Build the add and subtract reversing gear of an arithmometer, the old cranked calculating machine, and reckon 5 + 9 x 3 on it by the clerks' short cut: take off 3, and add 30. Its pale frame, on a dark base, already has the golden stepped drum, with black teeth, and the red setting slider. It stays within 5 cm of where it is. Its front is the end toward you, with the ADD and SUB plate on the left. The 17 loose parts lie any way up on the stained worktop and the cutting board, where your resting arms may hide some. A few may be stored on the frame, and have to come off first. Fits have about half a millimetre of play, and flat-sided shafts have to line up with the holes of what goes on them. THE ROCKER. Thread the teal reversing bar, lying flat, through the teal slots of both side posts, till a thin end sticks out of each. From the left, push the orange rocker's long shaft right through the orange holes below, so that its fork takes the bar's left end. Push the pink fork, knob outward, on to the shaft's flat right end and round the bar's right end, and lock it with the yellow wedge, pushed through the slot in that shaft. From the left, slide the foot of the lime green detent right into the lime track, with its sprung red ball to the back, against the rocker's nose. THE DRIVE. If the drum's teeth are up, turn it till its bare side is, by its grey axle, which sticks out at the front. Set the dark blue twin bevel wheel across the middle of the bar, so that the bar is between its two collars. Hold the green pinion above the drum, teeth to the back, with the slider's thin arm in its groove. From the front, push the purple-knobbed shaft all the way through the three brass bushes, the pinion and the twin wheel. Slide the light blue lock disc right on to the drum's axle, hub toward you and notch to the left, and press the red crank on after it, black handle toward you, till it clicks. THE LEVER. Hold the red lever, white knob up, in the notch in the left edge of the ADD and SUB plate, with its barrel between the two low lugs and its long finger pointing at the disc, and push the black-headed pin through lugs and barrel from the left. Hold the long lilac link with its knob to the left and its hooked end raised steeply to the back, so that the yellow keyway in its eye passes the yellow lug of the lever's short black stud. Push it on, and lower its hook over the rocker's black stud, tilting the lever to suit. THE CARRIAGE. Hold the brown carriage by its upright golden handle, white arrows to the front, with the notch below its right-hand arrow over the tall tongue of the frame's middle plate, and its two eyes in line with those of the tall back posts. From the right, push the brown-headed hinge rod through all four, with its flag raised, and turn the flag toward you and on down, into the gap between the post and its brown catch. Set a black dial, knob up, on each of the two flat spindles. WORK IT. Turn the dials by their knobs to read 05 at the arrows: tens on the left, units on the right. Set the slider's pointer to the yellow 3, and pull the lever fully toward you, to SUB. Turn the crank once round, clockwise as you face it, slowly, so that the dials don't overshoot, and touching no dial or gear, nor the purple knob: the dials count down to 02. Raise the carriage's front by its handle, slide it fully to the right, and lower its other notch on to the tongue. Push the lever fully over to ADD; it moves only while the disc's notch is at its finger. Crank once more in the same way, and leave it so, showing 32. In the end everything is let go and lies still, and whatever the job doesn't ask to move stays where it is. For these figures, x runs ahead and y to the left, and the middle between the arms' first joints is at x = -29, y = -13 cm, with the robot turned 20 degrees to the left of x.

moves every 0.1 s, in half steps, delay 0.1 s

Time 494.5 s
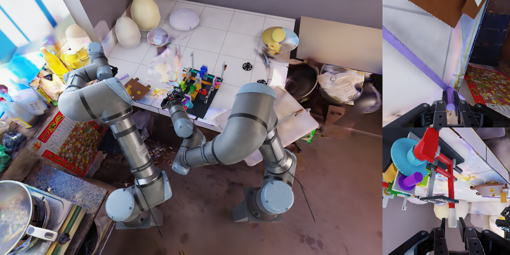C562 R468724420473539588407512466027 L355758464474597504484500401015

L500486503
L499490501
L499490501
L499492501
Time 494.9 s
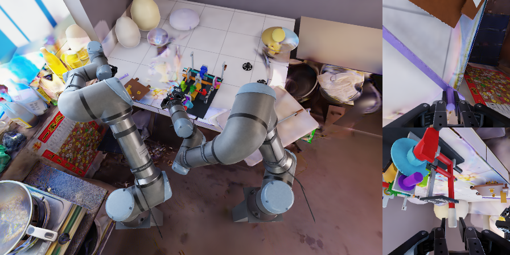C562 R468724420473539588407512466027 L355757465474597504484500401015

L499494501
hold
hold
hold
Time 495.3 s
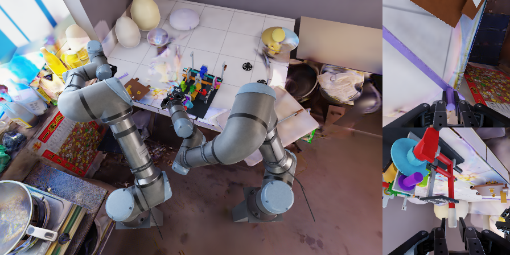C562 R468724420473539588407512466027 L355756465474597504484500401015

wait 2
R505494486
R512480457
R518474444
R515476449
R512482462
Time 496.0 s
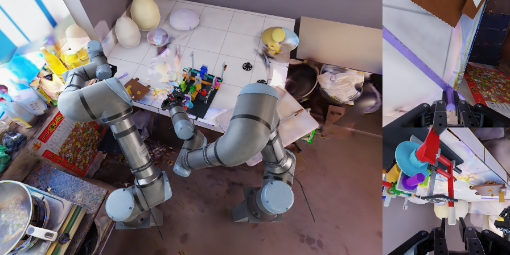C562 R469722417473540588407512466027 L355756465474596504484500401015

R507490480
R504494490
R502496494
hold
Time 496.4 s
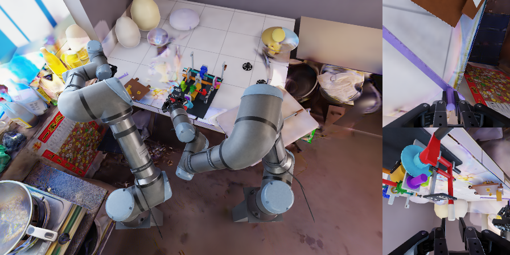C562 R470721413473539588407512466027 L355756465474596504484500401015

hold
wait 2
R524508540500508500500
R570520611500518500500
R599528647500524500500
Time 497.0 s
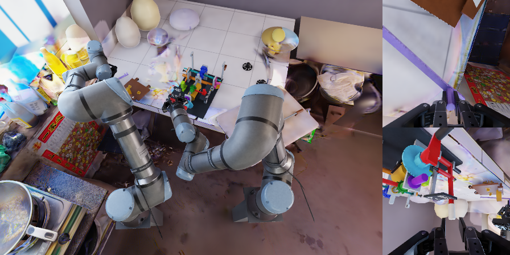C562 R471720414474539588406512467027 L355756465474596504484500401015

R588526629500522500500
R567520594500516500500
R539512553500508500500
R519508527
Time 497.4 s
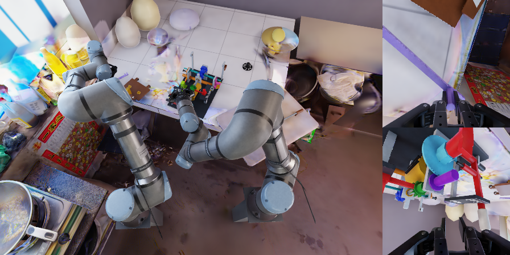C562 R481723429482539590404512475027 L355756465474596504484500401015

R509504514
R503504508
R502504504
R499502501
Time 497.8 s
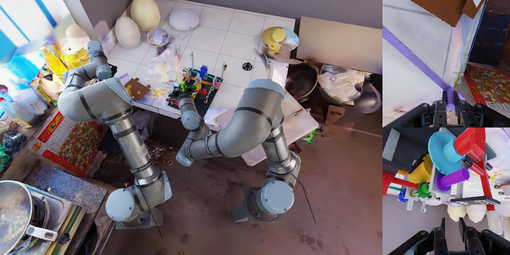C562 R483724431483539590404512476027 L355756465474596504484500401015

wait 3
L504500501500502497490
L517496505497506495490
L536492508494512486490
L559482509487518478490
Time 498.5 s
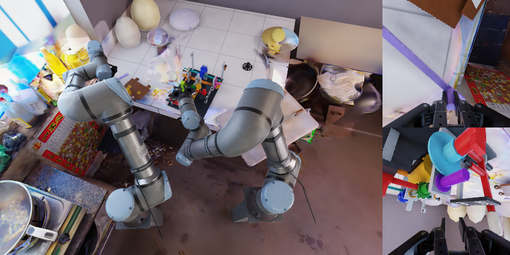C562 R482724432483539590404512476027 L356756465475597504483500401015

L584472511483526468490
L608460508478532462490
L628448504475536453490
L644432497474538448490
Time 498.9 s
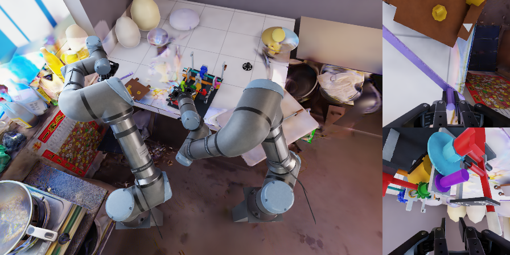C562 R482724431483539590404512476027 L363754466484599500475497403015

L657418489474538442490
L663406479475538441490
L664396472477534442490
L660390468478532443490
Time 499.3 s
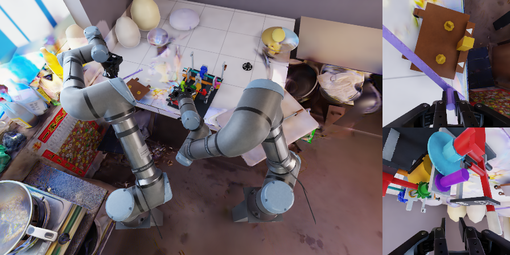C562 R482724431483539590404512476027 L383745465509599489457494410015

L648390466480528447490
L631396467483522453490
L609410471486518461490
L581430478491512471490
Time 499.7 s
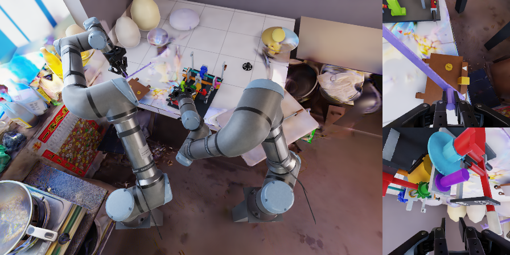C562 R482724431483539590404512476027 L400732461528593478446497416015

L553454485495508482490
L531472492497504489490
L515486495500502494490
L507492498
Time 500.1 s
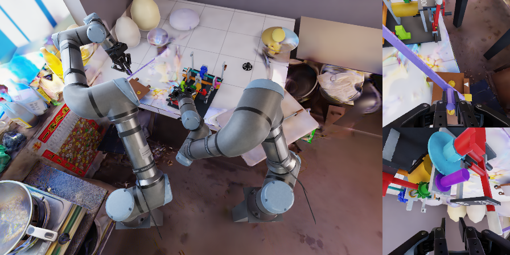C562 R483724431483539590404512476027 L408726459536590474442500418015

L503496500
hold
hold
hold
hold
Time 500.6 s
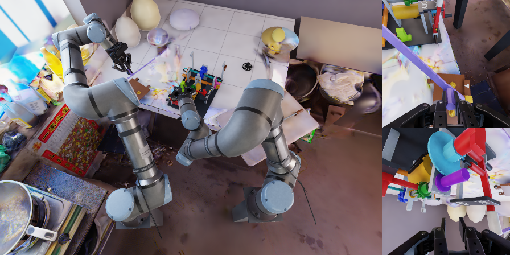C562 R482724431483539590404512476027 L409725459537589474442500419015

hold
L511508494497502495490
L544532478493508478490
L591558455489514453490
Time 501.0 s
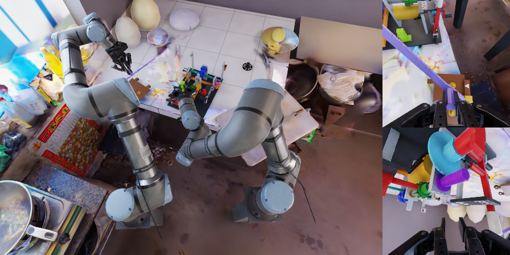C562 R482724431483539590404512476027 L409725458537589474442501419015

L640586432483518426490
L679598416481518403490
L702596411483510389490
L705584417487500385490
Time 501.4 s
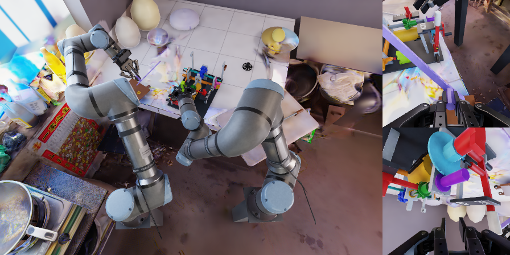C562 R482724431483539590404512476027 L423733451557575466438512423015

L689570432489488392490
L657554450492480407490
L614540468494480431490
L573528481496484456490
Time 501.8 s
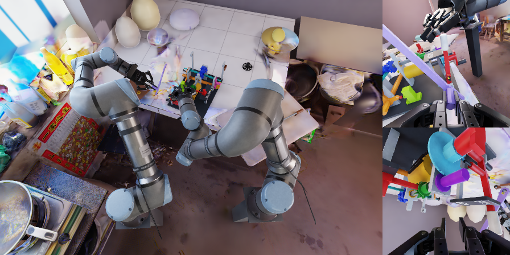C562 R482724431483539590404512476027 L446741442584540465450535421015

L543518490498490475490
L522512496498494487490
L511510497498498493490
L507508498
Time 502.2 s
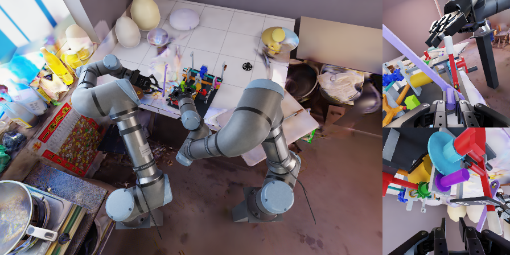C562 R482724431483539590404512476027 L453743441591528469460540418015

L504508498
L501506499
hold
hold
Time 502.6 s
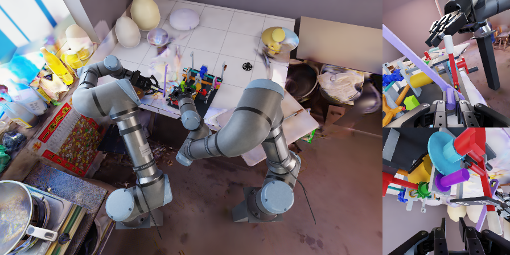C562 R482724431483539590404512476027 L454744441591526469461540417015

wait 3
L507498498
L514498494
L518500492
L521498489
L522498490
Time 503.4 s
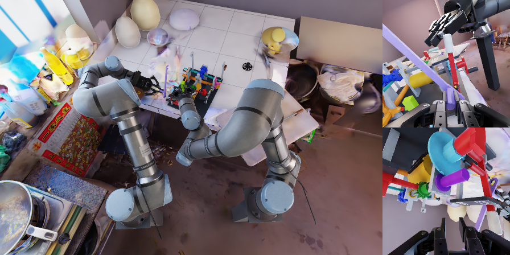C562 R482724431483539590404512476027 L455745440591526469460540417015

L522498490
L519498490
L518496492
L515496492500500497490
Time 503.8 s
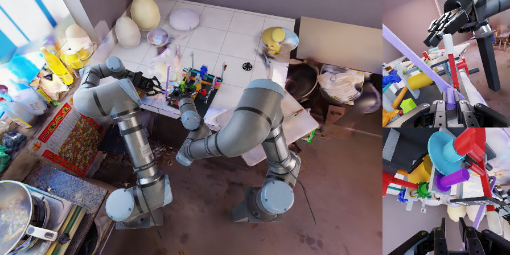C562 R482724431483539590404512476027 L457745439591526469460540418015

L515496492
L514496494
L514496494
L514496494
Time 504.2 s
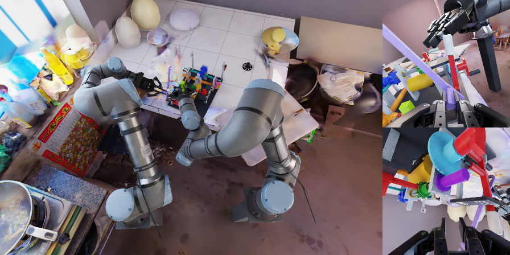C562 R482724431483539590404512476027 L459745438591525469460540417015

L512496495
L512496495
L510498495
L510498495
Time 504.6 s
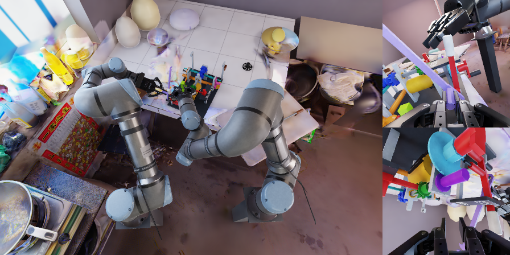C562 R482724431483539590404512476027 L460745438592525468461540417015

L510498495
L510498495
L510498495
L512498495
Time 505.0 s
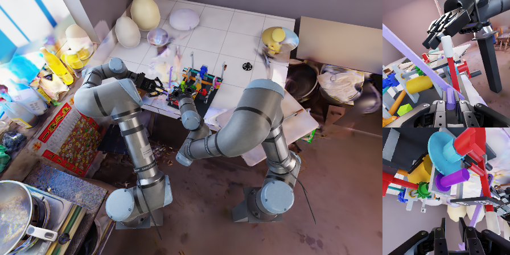C562 R482724431483539590404512476027 L460745437592525469461541417015

L512498495
L510498495
L510498495
L510498495
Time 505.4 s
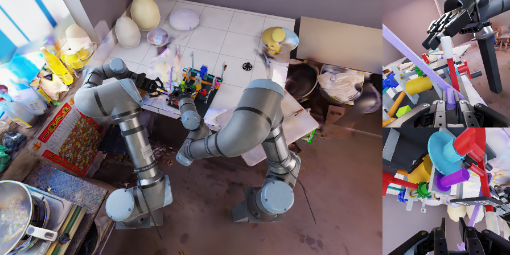C562 R482724431483539590404512476027 L462745437592525469461540417015

L510498495
L508498497
L505498497
L504498498
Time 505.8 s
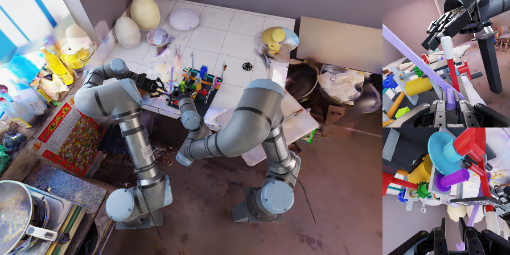C562 R482724431483539590404512476027 L463745436592525469461540417015

hold
hold
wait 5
L502502504489500506490
L503502508479498511490
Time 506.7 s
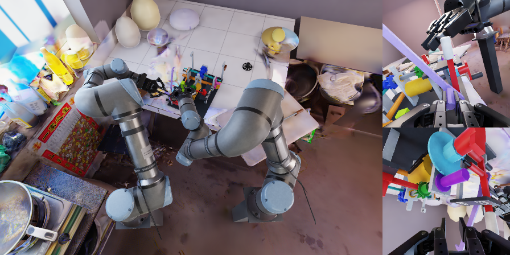C562 R482724431483539590404512476027 L463745436592525469461540417015

L503504511468498517490
L504506514461498519490
L504508517457498521490
L504510517455500521490
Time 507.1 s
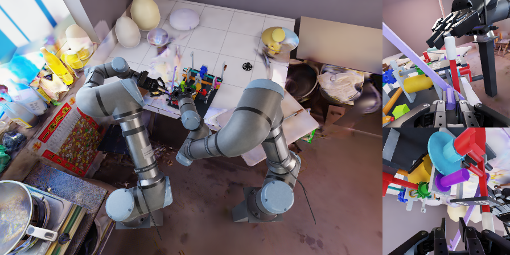C562 R482724431483539590404512476027 L464745437590527466459529413015

L504510517455500521490
L504510517455500521490
L503510511464500516490
L503510511467500516490
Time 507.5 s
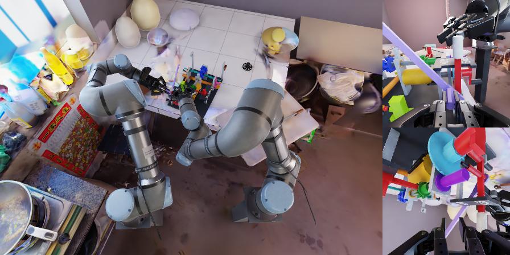C562 R482724431483539590404512476027 L464745439588528461458509410015

L502510510468500515490
L502510510471500514490
L503510508471500514490
L503510508472500513490
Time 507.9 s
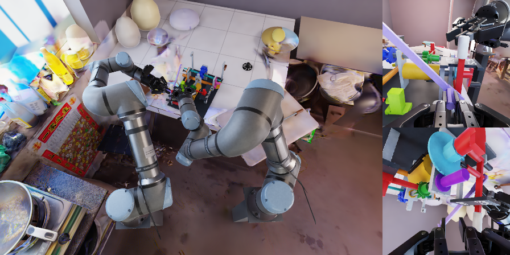C562 R482724431483539590404512476027 L465746440586528458458494410015

L502510507474500511490
L502510507475500510490
L502510507478500510490
L500510506478500510490
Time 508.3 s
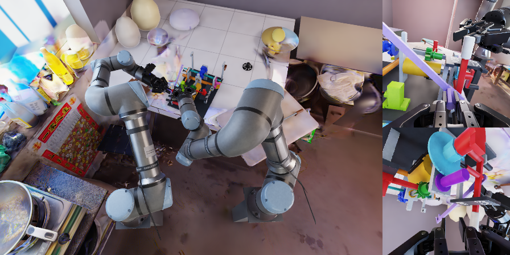C562 R482724431483539590404512476027 L465747441585528455458482411015

L500510506478500510490
L500510506478500510490
L500508506481500510490
L500508506481500510490
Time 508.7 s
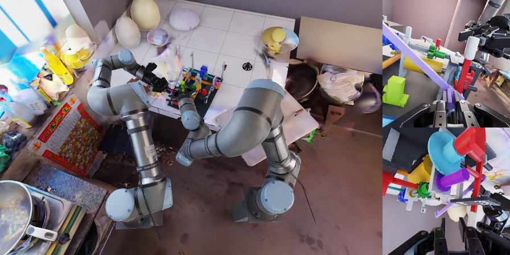C562 R482724431483539590404512476027 L466747442584527452459472413015

L500508506481500510490
L502510504481500510490
L502510504479500508490
L502510504481500510490
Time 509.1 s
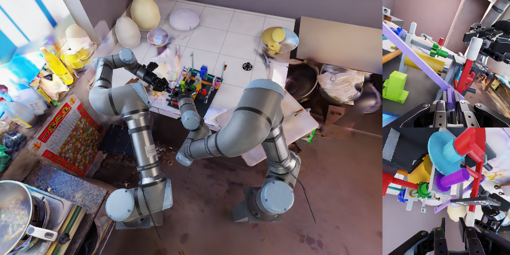C562 R482724431483539590404512476027 L466748442583527450461464415015

L500508503486500506490
L499506501490500505490
L499506501495500503490
L499504501
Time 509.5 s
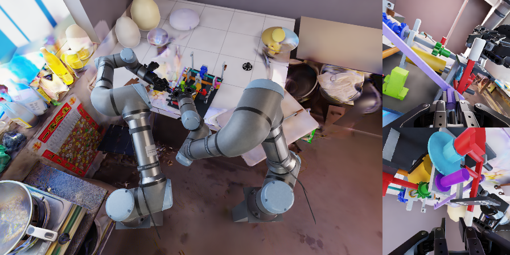C562 R482724431483539590404512476027 L466748443582526449462458418015

L499504501
L499504501
hold
hold
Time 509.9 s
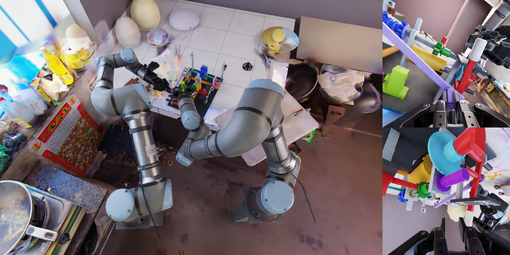C562 R482724431483539590404512476027 L466749443582526449462456418015

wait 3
L500502500496498499490
L500502500494498498490
L500502500490498499490
L501502501487498499490
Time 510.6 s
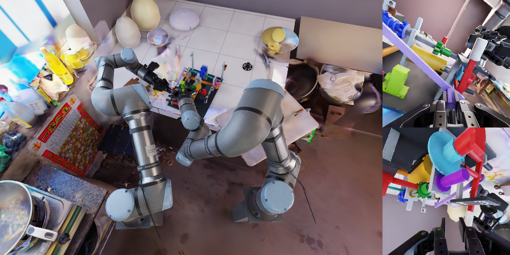C562 R482724431483539590404512476027 L466749443582525448462455419015

L500502500486498501490
L500504500486498504490
L500504500486498504490
L501504501486500506490
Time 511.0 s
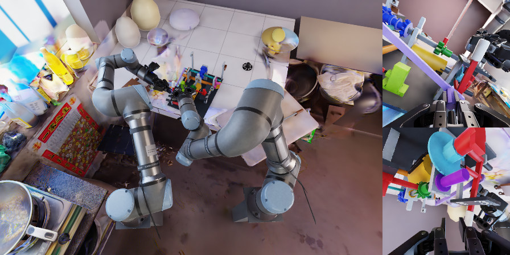C562 R482724431483539590404512476027 L466749443582523448463452421015

L501502501486500506490
L501502501486500506490
L500502500490500505490
L500502500495500503490
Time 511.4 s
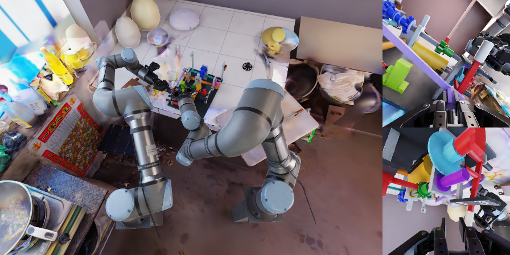C562 R482724431483539590404512476027 L466750443582522447465446424015

hold
hold
hold
hold
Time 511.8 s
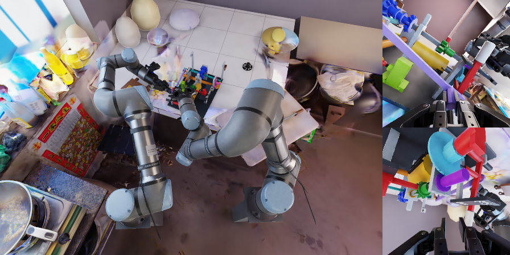C562 R482724431483539590404512476027 L466750443582521446465444425015

L500500500500500500514
L500500500500500500509
L500500500500500500509
L501500499500500500509
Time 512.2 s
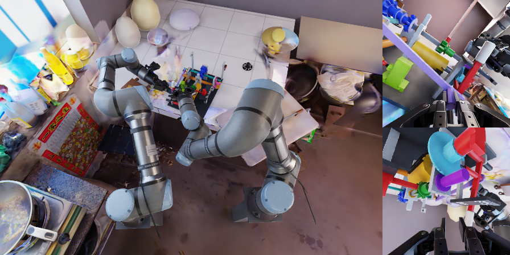C562 R482724431483539590404512476027 L466750443582521446465444425019

L501498499
hold
hold
hold
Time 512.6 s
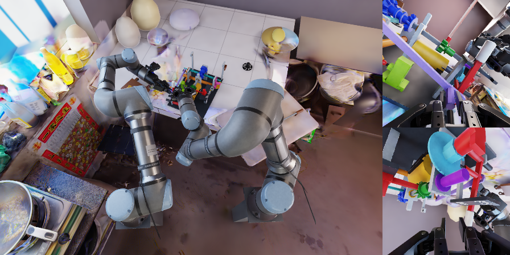C562 R482724431483539590404512476027 L466750443582521446465443425024

hold
L501496501
hold
hold
L491496508
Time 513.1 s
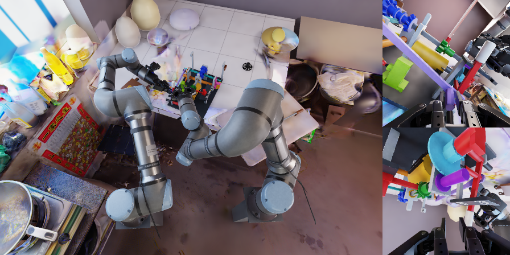C562 R482724431483539590404512476027 L466750443582521446465443425024

L480494514
L469494520
L462496522
L460498524
L457496521503502500500
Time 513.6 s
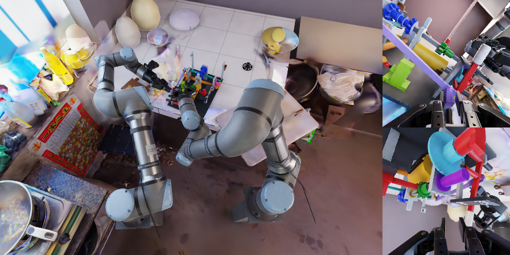C562 R482724431483539590404512476027 L463748445582522446465444425024

L456496517506502502500
L451496513510504504500
L451496510512506505500
L454496510513506503500
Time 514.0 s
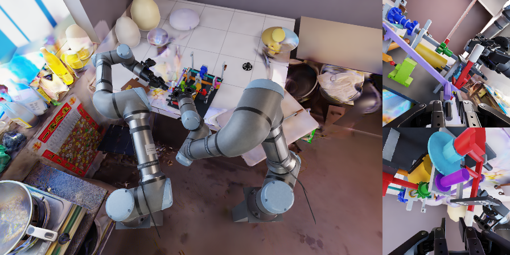C562 R482724431483539590404512476027 L458747448581523446465445424024

L454496507514506505500
L453496504517508505500
L452496503517508505500
L449492503519508506500
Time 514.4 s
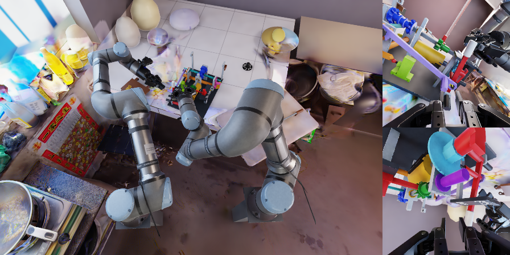C562 R482724431483539590404512476027 L453747448579528445464449422024

L449490503520508507500
L452490503520508507500
L452492503520508507500
L452492500520510507500
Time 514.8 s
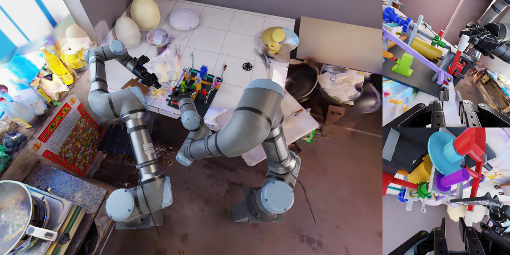C562 R482724431483539590404512476027 L448745449576535445463454419024

L451492502520510507500
L449492500520510507500
L449490500520510507500
L453492501519508506500
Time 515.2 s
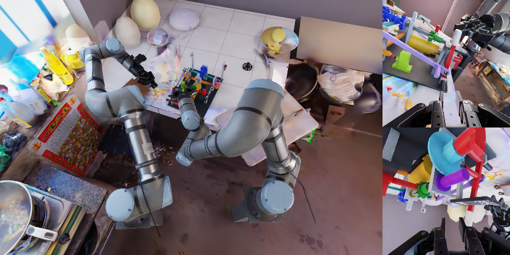C562 R482724431483539590404512476027 L442744449573541445461460417024

L453492501519508506500
L453492501519508506500
L451492502520508507500
L449490500522510506500
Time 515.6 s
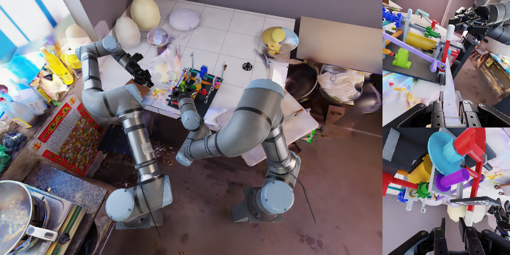C562 R482724431483539590404512476027 L437743449570548447459466416024

L448490502522510506500
L452492500519508506500
L451492502519508506500
L451492502520508507500
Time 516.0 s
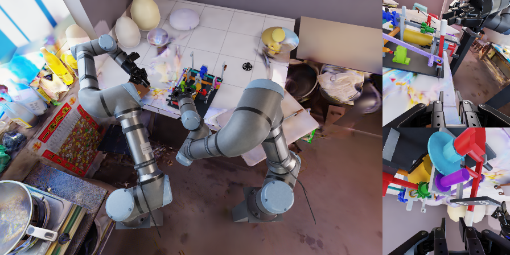C562 R482724431483539590404512476027 L431741449567554448456472415024

L451492502520508507500
L451490502520510507500
L451490502520510507500
L453492501519508506500
